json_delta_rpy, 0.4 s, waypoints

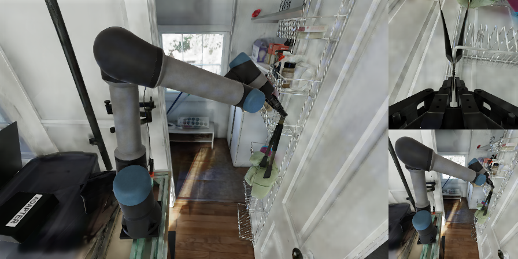R 593 215 353, 69 -26 -68, 23 96 -14, 5. Camera 175 -376 655, 6 85 -53, 100 -7 0

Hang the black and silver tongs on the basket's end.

{"arm": {"position": {"x": 2.1, "y": -2.1, "z": -8.9}, "rotation": {"roll": 0.4, "pitch": 1.0, "yaw": -0.4}, "grip": 0.00}}
